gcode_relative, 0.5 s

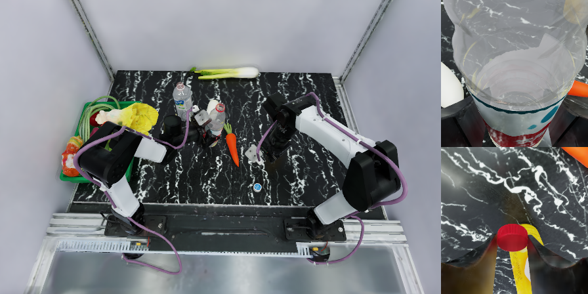R 241 -160 135, -7 26 -96, 73 67 13, 30. L 341 45 113, 51 -84 -19, -86 -50 -11, 53. Camera -198 8 884, 52 1 -85, 2 -100 0

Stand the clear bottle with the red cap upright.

T1 G91 G1 X-18.7 Y-24.8 Z-46.1 A-6.5 B-0.5 C0.2 S0.0
T2 G91 G1 X1.4 Y9.9 Z-10.4 A-5.6 B1.5 C-7.2 S13.5
